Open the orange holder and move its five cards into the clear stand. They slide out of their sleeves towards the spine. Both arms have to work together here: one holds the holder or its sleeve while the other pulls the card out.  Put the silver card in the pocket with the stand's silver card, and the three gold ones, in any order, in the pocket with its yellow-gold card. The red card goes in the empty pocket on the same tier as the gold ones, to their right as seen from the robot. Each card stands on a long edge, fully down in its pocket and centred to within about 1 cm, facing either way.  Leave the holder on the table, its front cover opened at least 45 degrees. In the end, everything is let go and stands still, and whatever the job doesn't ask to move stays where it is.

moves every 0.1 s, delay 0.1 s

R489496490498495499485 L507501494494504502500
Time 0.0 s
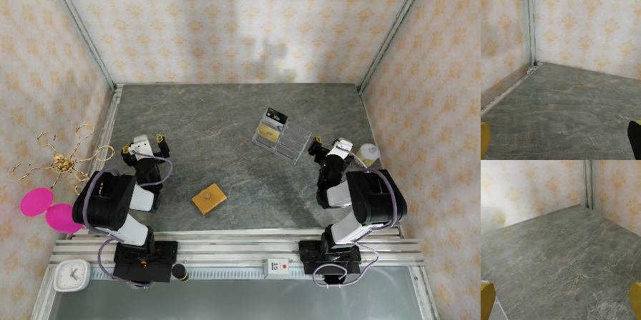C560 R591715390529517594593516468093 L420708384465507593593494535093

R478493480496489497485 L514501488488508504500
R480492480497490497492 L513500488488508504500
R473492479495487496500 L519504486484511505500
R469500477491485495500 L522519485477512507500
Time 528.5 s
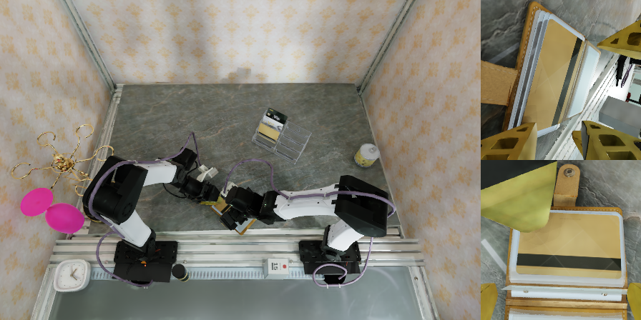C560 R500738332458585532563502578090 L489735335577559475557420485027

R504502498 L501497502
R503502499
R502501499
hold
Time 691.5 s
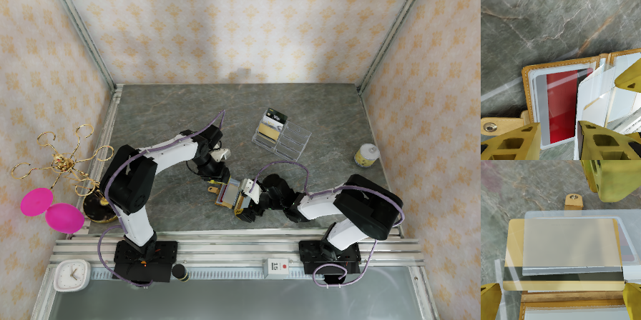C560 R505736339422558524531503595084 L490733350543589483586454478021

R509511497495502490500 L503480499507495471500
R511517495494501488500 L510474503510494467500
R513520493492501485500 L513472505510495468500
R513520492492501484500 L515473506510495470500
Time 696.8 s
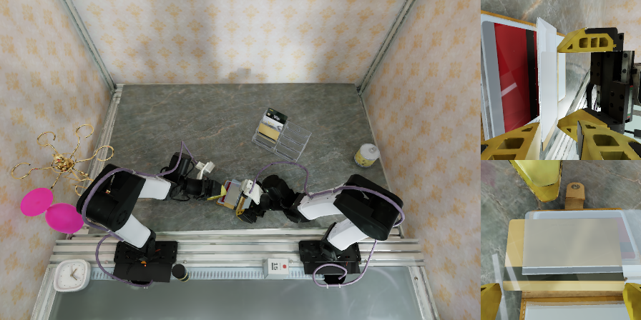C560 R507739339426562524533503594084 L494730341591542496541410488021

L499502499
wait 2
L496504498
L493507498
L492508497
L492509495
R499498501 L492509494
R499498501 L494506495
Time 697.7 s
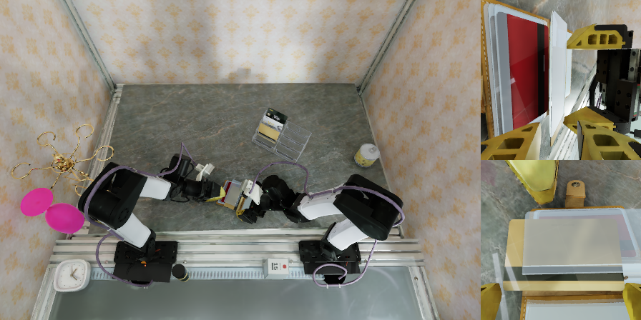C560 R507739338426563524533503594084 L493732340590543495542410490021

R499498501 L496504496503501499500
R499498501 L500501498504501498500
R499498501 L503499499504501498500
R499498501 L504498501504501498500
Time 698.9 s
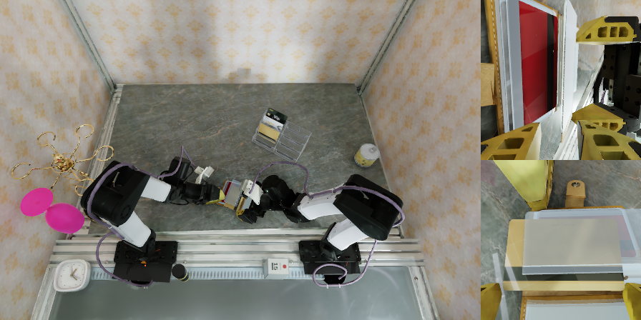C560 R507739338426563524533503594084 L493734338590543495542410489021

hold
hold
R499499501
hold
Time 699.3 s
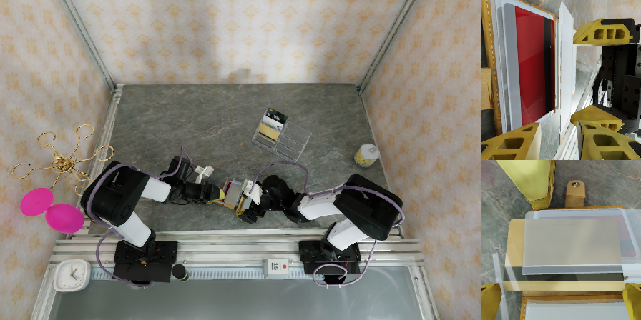C560 R507739338426563524533503594084 L493734339591542496542410488021

L501501498499500500488
L502501498500500500488
L503502498500500500494
L504502499
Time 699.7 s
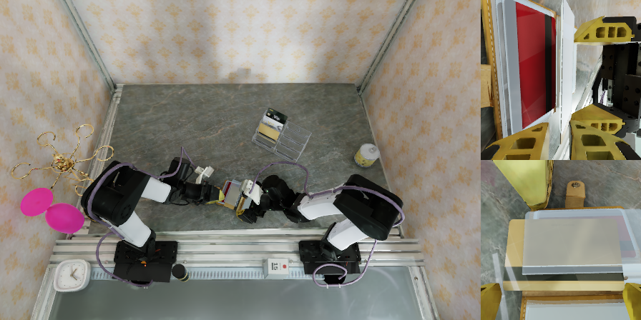C560 R507739339426562524533503594084 L493734338591542495541410488009

L503501501
L502500502
L501500503
L501501502
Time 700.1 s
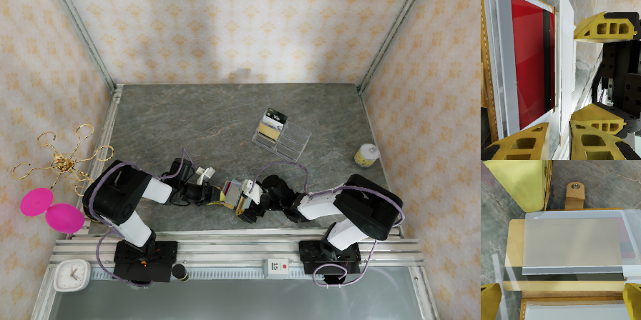C560 R507739339426562524533503594084 L494735338591542495541409489009

L501501502
hold
hold
hold
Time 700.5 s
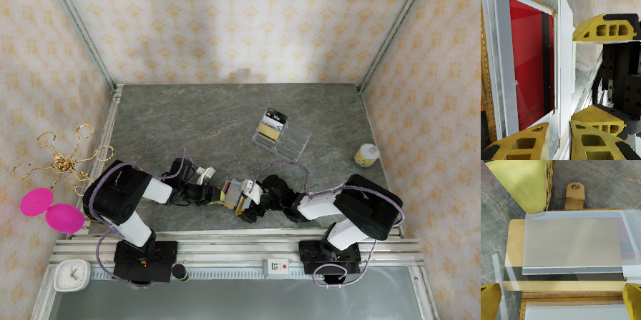C560 R507739339426562524533503594084 L494735338591542496541410488009

hold
L500500500500500500495
L500500500500500500495
L499500500500500500495
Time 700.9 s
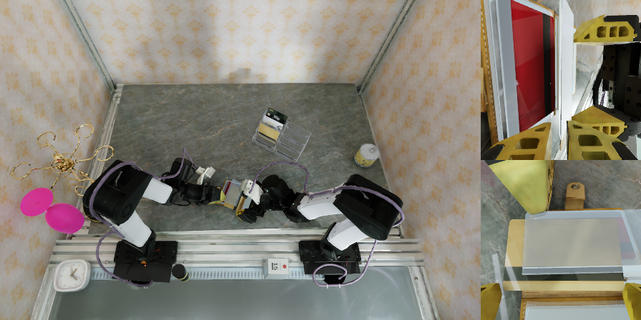C560 R507739339426562524533503594084 L494735338591542496541410488006

L499500500500500500495
L499500500500500500495
L499500500500500500509
hold
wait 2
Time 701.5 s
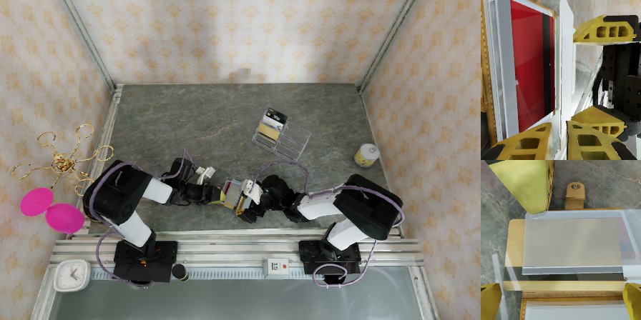C560 R507739339426562524533503594084 L494735338591542496541410488005

R501500500 L499500500
R502500500 L497499500
R503501499 L496499500
R504501499 L495498500
R505501498 L494498500
R506502498 L493498501
R507502498 L493498502
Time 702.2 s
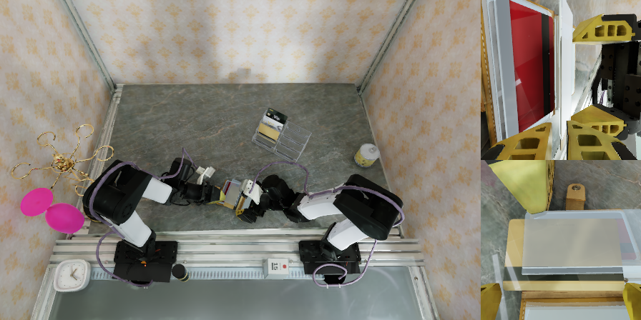C560 R506738339425562524533503594084 L494734338591541495540409487006

R509503498 L492498503
R510504497 L492498504
R511504497 L492498504
R510504496 L494498504
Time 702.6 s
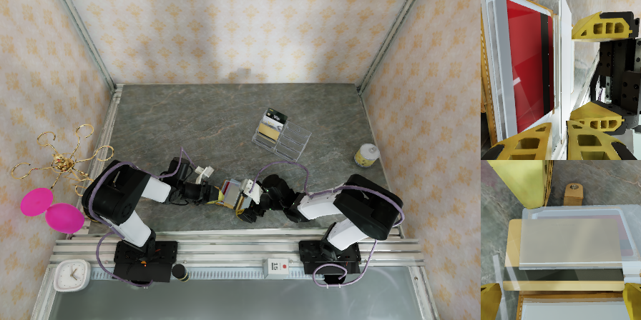C560 R506738339425562524533503594084 L493734338591540494539409487005

R510504496 L495498504
R509503496 L496498505
R509502497 L497498505
R508502497 L497497506
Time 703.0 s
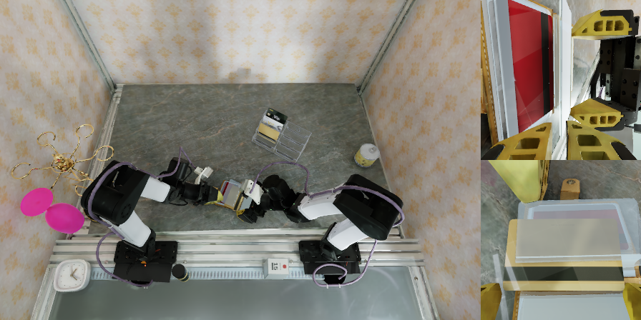C560 R507739339425562524533503594084 L492734337591541494540409488005

R506501497 L497497506
R503500497 L498498506
R502501498 L498499506
R501500498 L499500505
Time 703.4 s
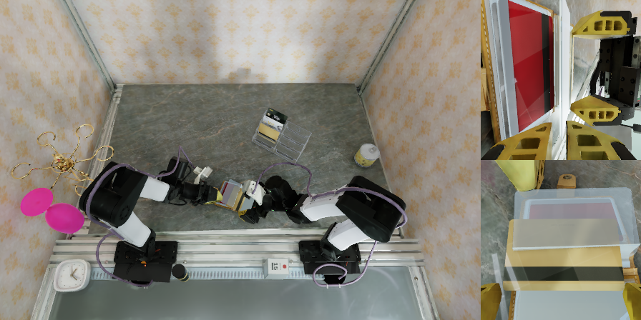C560 R509739338426562525534503594084 L491733337591541493540409489005

L500500505
R499500498 L500500504
R499500498 L500499503
L500499503
L500499503
L501499502
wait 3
R503501498499499499500 L500499501
R506501497 L500499501
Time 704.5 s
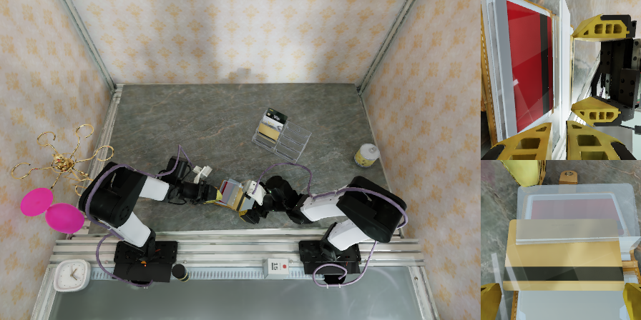C560 R509739338426562525534502594084 L491733338591542495541410488005

R509501495499499498500 L500499501
R511502494498499497500 L499500500
R509503494498499497500 L499501499
R508504495498499497500 L498502499
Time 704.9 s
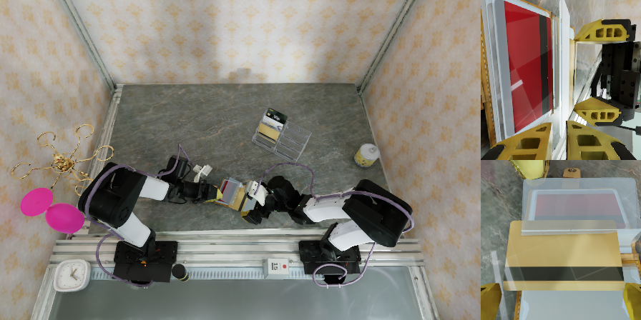C560 R511739338427563525534502594084 L491733339591542495541410487005

R509505495498500497500 L498502499
R509504495498500498500 L498502498
R510505495498500497500 L499501497
R510505495497500497500 L499501496
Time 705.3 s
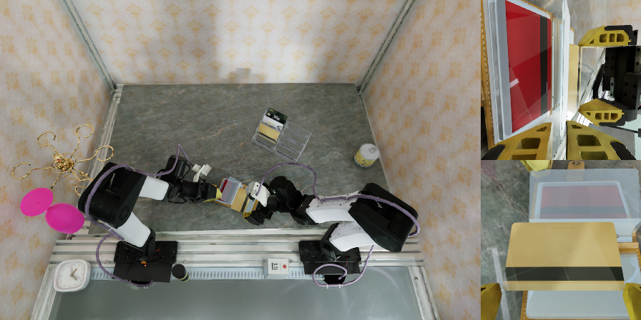C560 R513738337427564524533502594084 L491733340591542497542410487005

R510506496498500496500 L500501496497502500500
R510509496497500496500 L500500495497502500500
R510513496497501495500 L501500495497502499500
R509515496496501494500 L501500495498502499500
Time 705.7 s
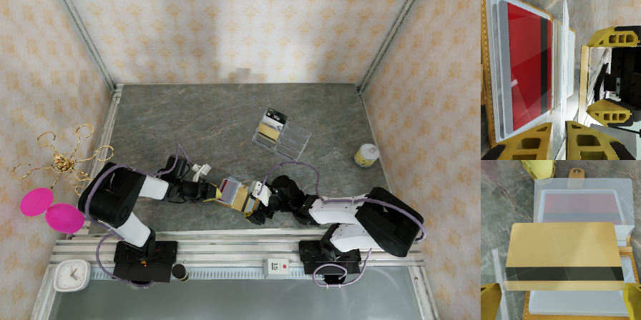C560 R514736337426563524532502595084 L490734340590543497542410486004

R508514496496501494500 L501500495
R508513496497501495500 L501500496
R507512497497501495500 L501500496
R506511497497501496500 L501500496
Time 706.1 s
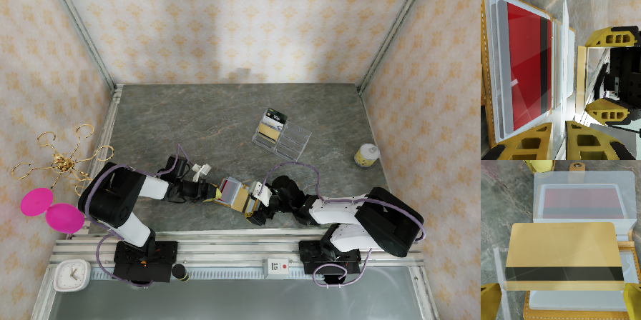C560 R514737336427564524532502595084 L490733340590543497542410486004

R506509498498501496500 L500500497
R504508499499501497500 L500501498
R503506500
R502504501
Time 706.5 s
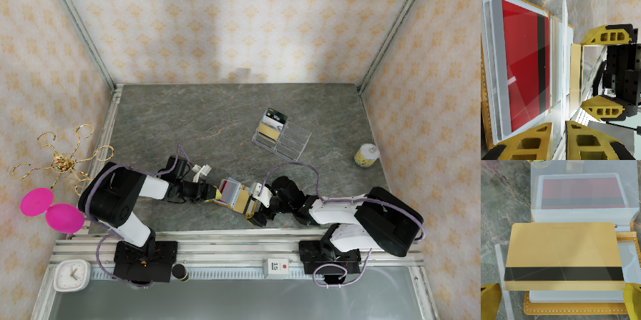C560 R515739335428566522532503595084 L490733339591542495541410487004

R501501502
hold
hold
hold
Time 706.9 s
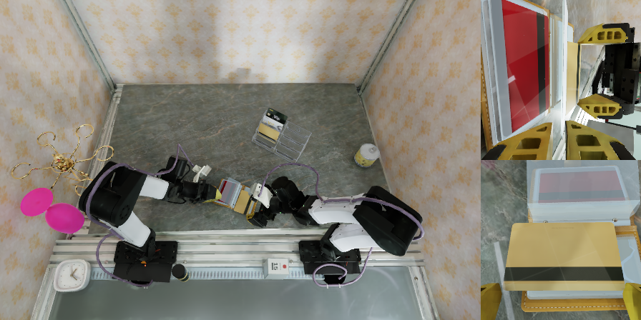C560 R516740335429567523533503594084 L490733339591542495541410487004

hold
hold
R502494500500500500490
R505489500
R509485501500502500490 L501498500501499502500
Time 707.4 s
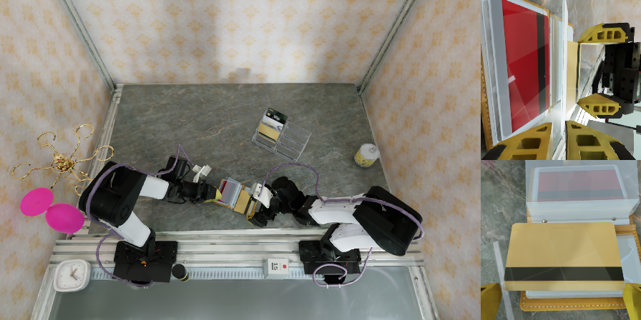C560 R516740335430567523533503594084 L490734339591542494541410487004

R510482502 L503496500501499505500
R511484502500503501490 L506491499503499510500
R512488502499503500490 L508487499506499514500
R513489504499503500490 L510485498507499517500
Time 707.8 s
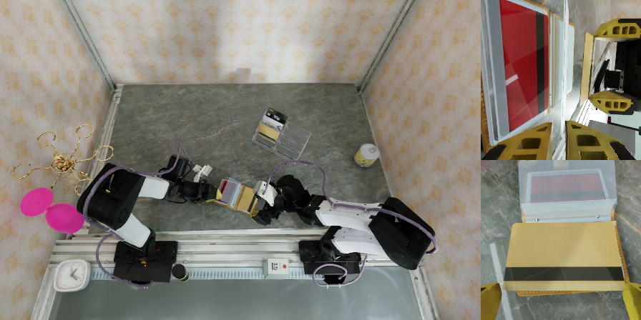C560 R520736337431567526537502593084 L491733339589546494545412487004

R515490506499504500490 L510486498507498519500
R516490509499504500490 L511489499507496521500
R515489510499504500490 L512489499508496522500
R516490512499505501490 L513490500508495522500
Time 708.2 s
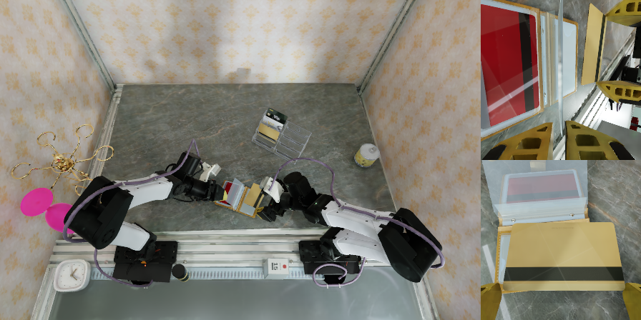C560 R526735340434568532544501590084 L496729336579562495560422479004

R514488514499505501490 L512491502509494521500
R507486511500502503490 L506492504507493515500
R504485511501501503490 L504493506507493512500
R502483512502501504490 L503494507506493509500
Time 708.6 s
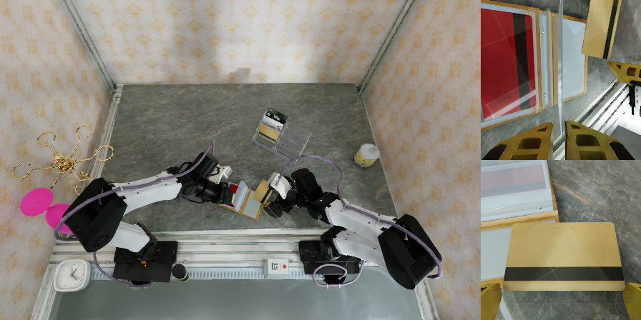C560 R533736344439571535551501586084 L500729334565576498573437474004

R502482514502502504490 L506492506506494508500
R500482513503501504490 L506493506505495506500
R498482511503500504490 L505494506505495506500
R498483510502500504490 L506495506504495506500
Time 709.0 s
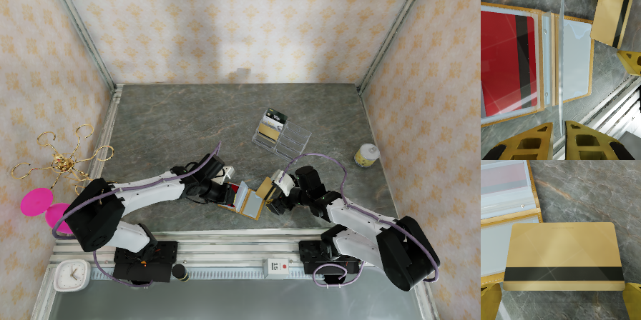C560 R536736347441571538555501583084 L501728334559581501578444472004

R498483510502500504490 L508495505505495506500
R498483511502500504490 L509495505505495506500
R497484510502500504490 L509495505505495506500
R496484508502499503490 L507495506504495504500
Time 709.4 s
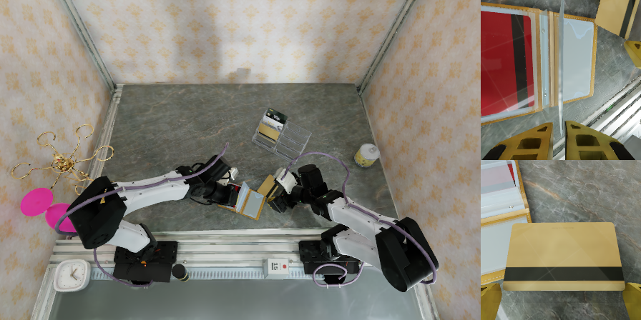C560 R538735349442571540558501582084 L503728333553585503581450471004

R494485506502498503490 L504495507504495502500
R493485505502498504490 L503494508503495501500
R493486505502498504490 L503494507503496500500
R493486505502498504490 L504493507503496500500
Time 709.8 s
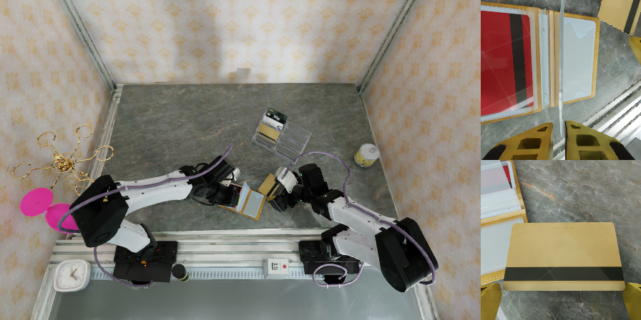C560 R538735349442571541558500581084 L504728333551586504583452471004

R493486505502498504490 L504494506503496499500
R494487504501498503490 L504494505503497499500
R495491502 L503496504502498499500
R498496500 L503496504
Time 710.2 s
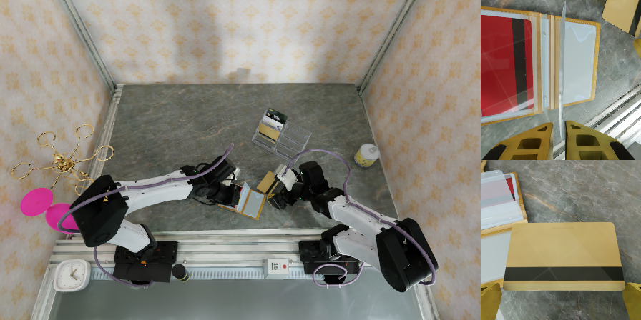C560 R537732351440569541557501582084 L504728334550586506584453472004

L502496503
L502496502
L502497501
L502497501
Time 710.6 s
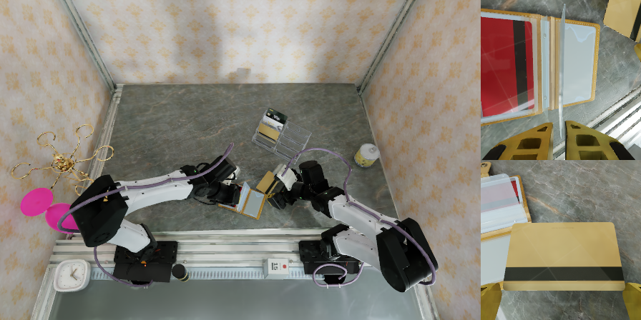C560 R536732350439569540556502583084 L504728334550586507584454473004

L502497501
L502497501
L502497501
L502497501
L502497501
L501497501
L501498501
hold
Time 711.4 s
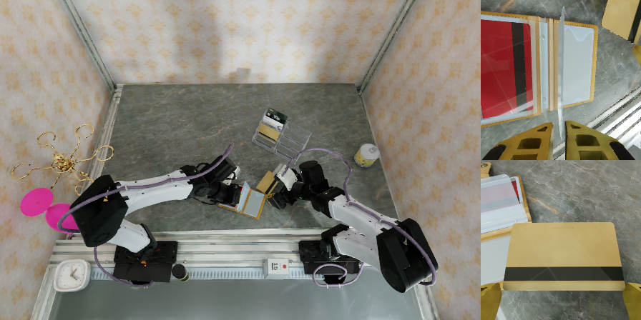C560 R537731350439569540556502583084 L504727335550586507584453473004

hold
hold
hold
hold
hold
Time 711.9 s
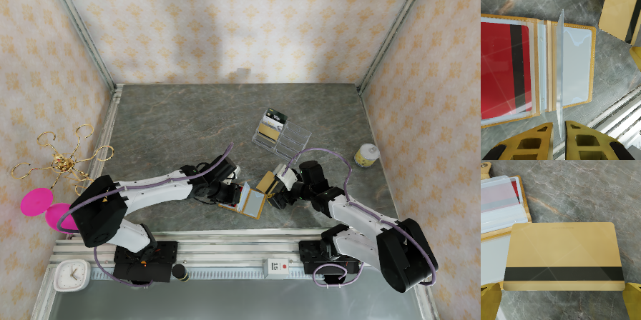C560 R537731350439569540556502583084 L505727335551586508584453473004

hold
L505504498500500500520
L510507496500500501520
L517507494500500501511
L521507494
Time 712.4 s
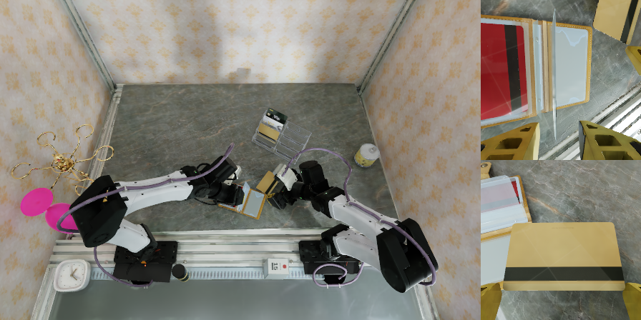C560 R537731350439569540556502583084 L506726334552585508583452471023

L524508495
L523509495498497502500
L522513494498497502500
L521517495498497503500
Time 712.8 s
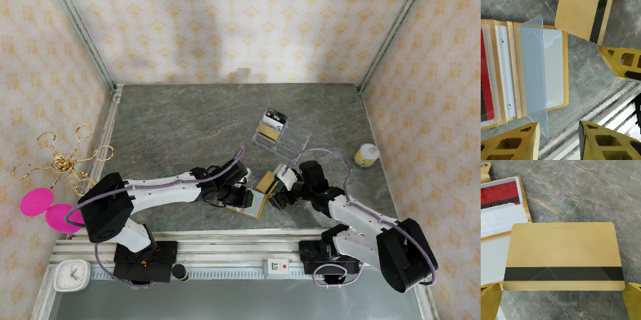C560 R537731350439569540556502583084 L514725332553584508582451470023

L519523496498497503500
L518526497498498503500
L514527498499498503500
L511529498499498503500
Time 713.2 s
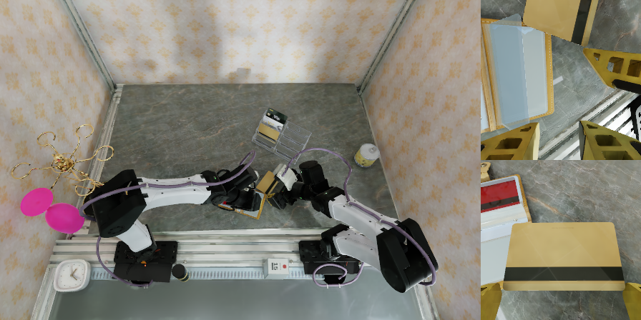C560 R537731350439569540556502583084 L521728330553584508582451470023

L504530498499498504500
L499532498498498505500
L492526499498498507500
L488520500497498507500
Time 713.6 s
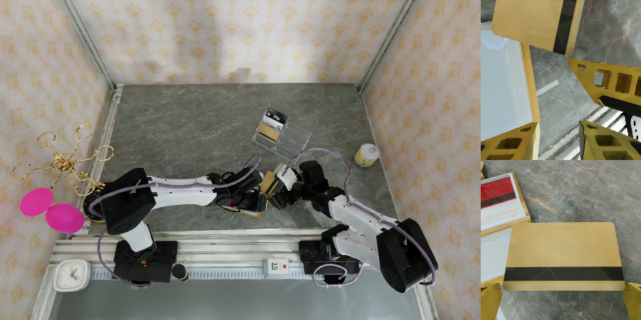C560 R537731350440569540557501582084 L525730331555583509581449470023

L483507503498498506500
L480497506497498506500
L481497504497499506500
L485497503498500505500
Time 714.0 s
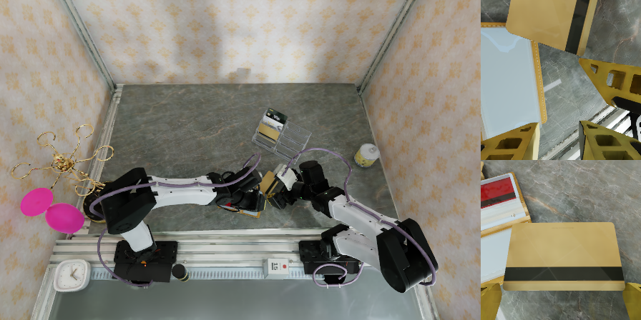C560 R537731350440569540557501582084 L523730332553584509582451472023

L490501499499501504500
L491506497498501504500
L491507497498501504500
L492506498499501504500
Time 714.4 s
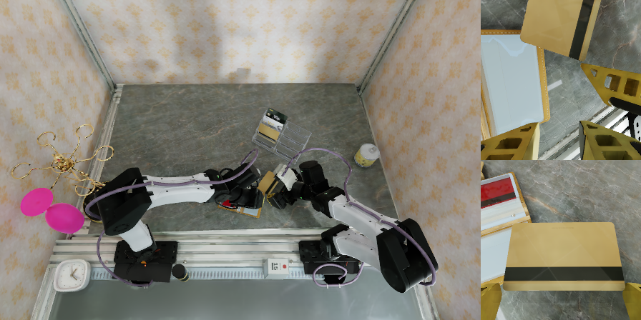C560 R537731350440569540557501582084 L522728333553584509583451472023

L493505498499501503500
L495504499
L497503500
L498502499
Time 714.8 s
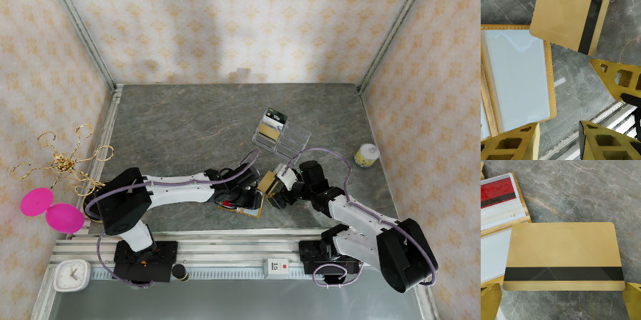C560 R537731350440569540557501582084 L520729332551586509584453472023

L499502499
L499501498
L499501498
L499501499
L499501499
L499501499
L499502499
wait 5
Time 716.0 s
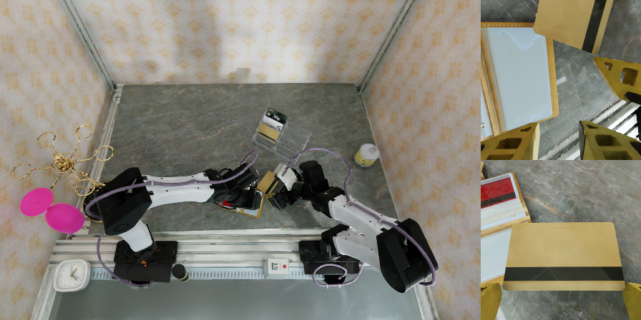C560 R537731350440569540557501582084 L520730332550586508584454472023

hold
hold
L491496505498497500540
L482492509495495501540
L478490514492491502540
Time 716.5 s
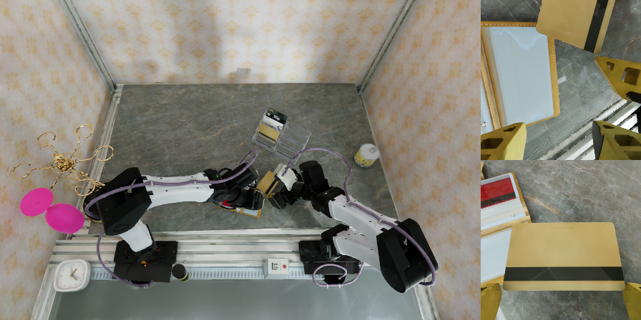C560 R537731350440569540557501582084 L519729333550586508584453473052

L479492514489490503530
L487497513485487505520
L496496514483485504506
L503497515481482504500
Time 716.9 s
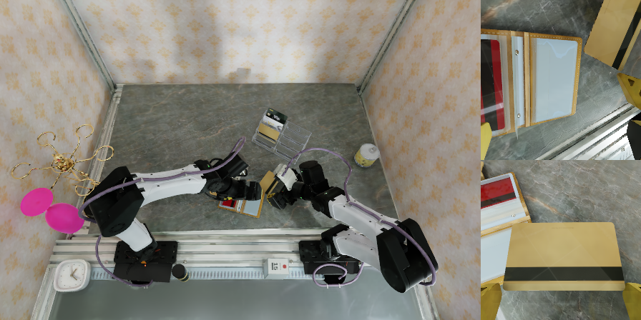C560 R537731350440569540557501582084 L512726338548587506587453487092

L504506513479481506500
L501511511477480508500
L501511510476479508500
L501509510476479507500
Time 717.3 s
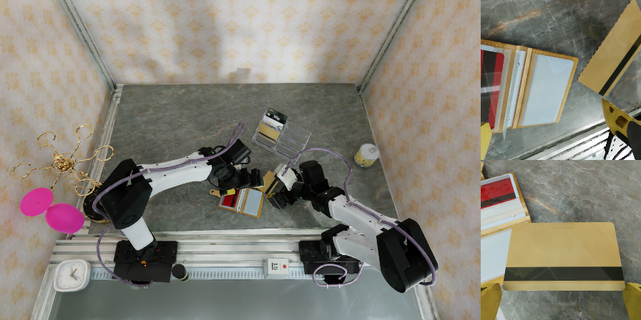C560 R537731350440569540557501582084 L514724344547589501588454509092

L501508510476478507500
L502509509475478508500
L502510508475478508500
L502510508475478509500
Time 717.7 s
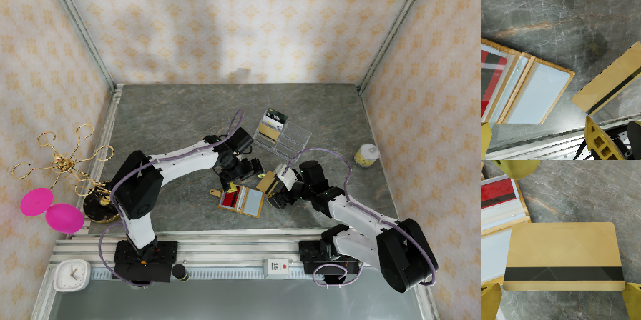C560 R537731350440569540557501582084 L515724350545589494585459534092

L501511507475478509500
L502511507474479509500
L503512506474479509500
L505513505475480509500
